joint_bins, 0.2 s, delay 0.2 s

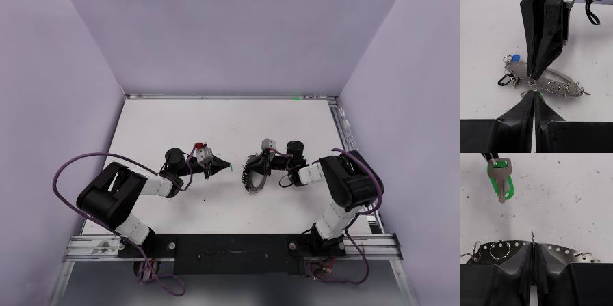R joints 15 102 31 50 -64 -15, 294 -72 81, 16 97 -16, 98 -17 -7, 2. L joints -28 95 26 68 50 2, 269 19 145, 22 -98 -2, -98 -22 -3, 3. Camera -110 11 854, 52 -1 -86, -1 -100 0

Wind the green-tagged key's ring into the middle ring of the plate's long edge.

133 127 137 100 137 114 0 129 99 108 110 114 130 0
